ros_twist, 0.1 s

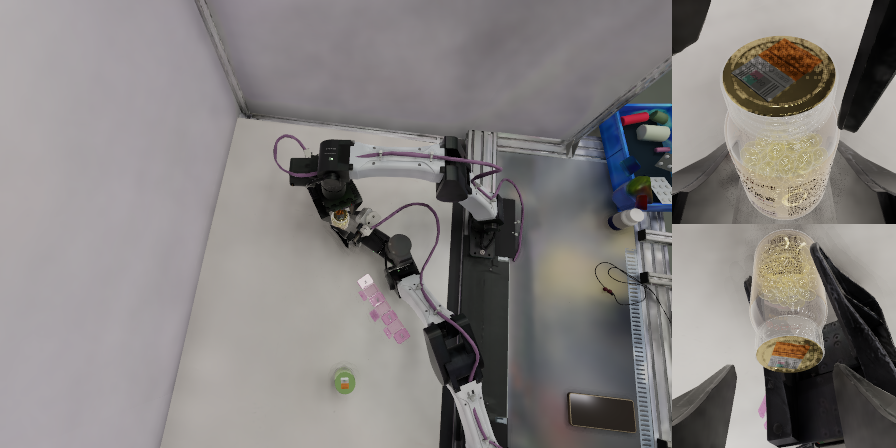R 410 -246 123, -1 0 -100, -85 -52 1, 61. L 410 -250 50, 89 -46 0, -46 -89 0, 51. Camera 384 42 1044, 3 -27 -96, -99 -14 0

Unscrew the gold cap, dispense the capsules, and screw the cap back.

right_twist: {linear: {x: -0.022, y: -0.005, z: -0.001}, angular: {x: -0.04, y: 0.04, z: 0.00}}
right_gripper: {position: 0.060}
left_twist: {linear: {x: -0.002, y: -0.001, z: -0.007}, angular: {x: 0.00, y: 0.00, z: 0.00}}
left_gripper: {position: 0.010}
